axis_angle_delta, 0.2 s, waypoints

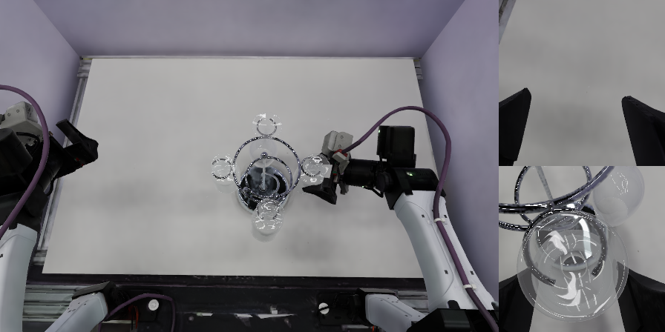R 299 -170 178, 24 88 -40, 96 -26 -1, 69. L 343 379 213, 82 13 -56, 30 -93 22, 86. Camera 71 -37 850, 35 2 -94, 2 -100 -1

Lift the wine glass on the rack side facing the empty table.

right position: -0.3 -0.2 0.9; rotation: 0.38 -0.89 -0.24 1.1; gripper: 5.0
left position: 0.0 0.0 0.0
